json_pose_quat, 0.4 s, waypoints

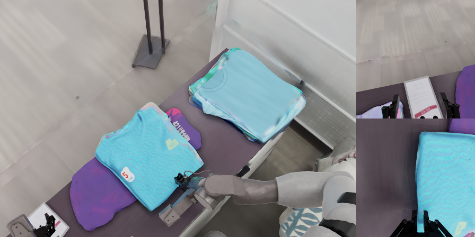R 374 -181 33, 47 0 -88, 88 1 47, 10. L 573 231 124, 81 -11 -57, -16 -99 -3, 70. Camera 142 58 1195, 32 -32 -89, -71 -71 0
{"right": {"position": [0.374, -0.181, 0.033], "rotation": [0.170, 0.684, 0.689, 0.172], "gripper": 0.010}, "left": {"position": [0.573, 0.231, 0.124], "rotation": [0.025, 0.883, -0.076, 0.462], "gripper": 0.070}}

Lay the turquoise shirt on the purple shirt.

{"right": {"position": [0.372, -0.180, 0.034], "rotation": [0.170, 0.683, 0.690, 0.172], "gripper": 0.023}}
